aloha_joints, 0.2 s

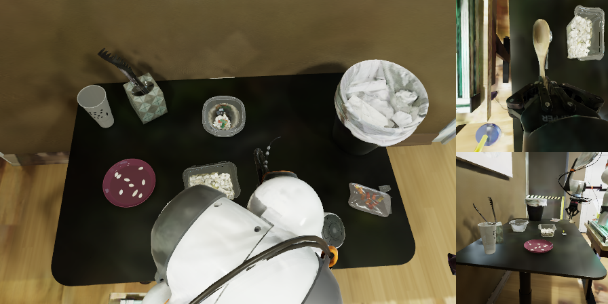R joints -40 4 1 -164 53 155 -6, 258 -165 115, 16 31 -94, 98 8 19, 12. Camera 33 -48 1137, 45 0 -89, 1 -100 0
[-0.690, 0.074, 0.026, -2.855, 0.924, 2.704, -0.098, 0.14]

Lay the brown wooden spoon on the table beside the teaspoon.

[-0.694, 0.207, 0.052, -2.799, 1.071, 2.754, -0.234, 0.00]
